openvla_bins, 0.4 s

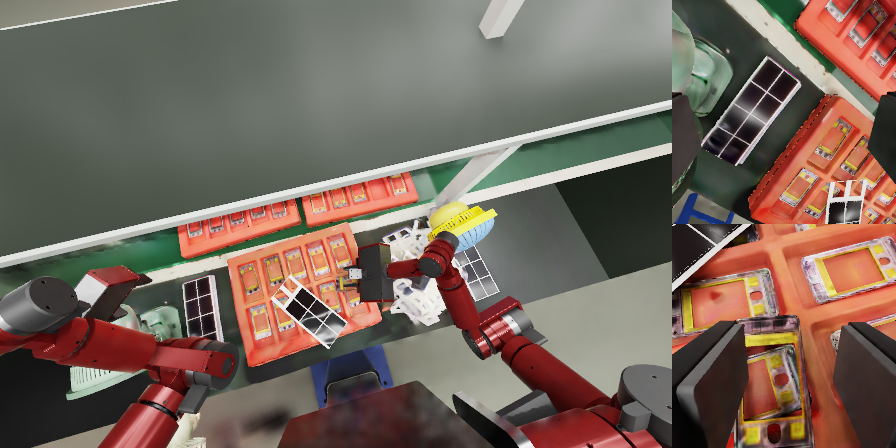R 41 159 780, -62 25 75, -1 -95 30, 38. L -460 160 584, -8 5 100, 57 -82 9, 78. Camera 904, 0 -31 -95

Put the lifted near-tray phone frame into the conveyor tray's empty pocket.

132 133 123 127 127 133 123 128 128 128 128 128 128 254
